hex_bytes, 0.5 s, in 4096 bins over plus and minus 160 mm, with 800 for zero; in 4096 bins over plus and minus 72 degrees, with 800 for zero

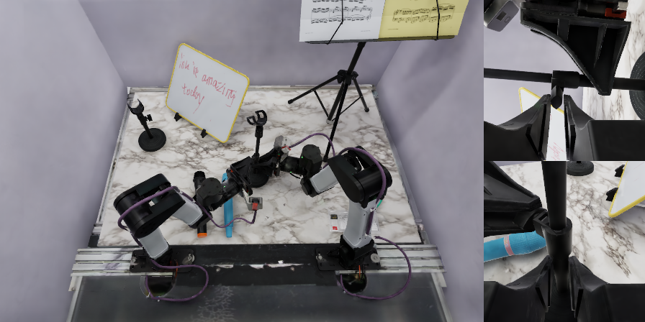R 43 855 482, -97 1 24, 24 1 97, 16. L 18 805 453, 78 1 62, 7 99 -10, 14. Camera 949, -1 87 50, 100 1 0

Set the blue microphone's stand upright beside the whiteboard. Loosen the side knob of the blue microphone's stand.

7FD8017FC7FD7FF806FFF80580D80180F7FB36DFFF
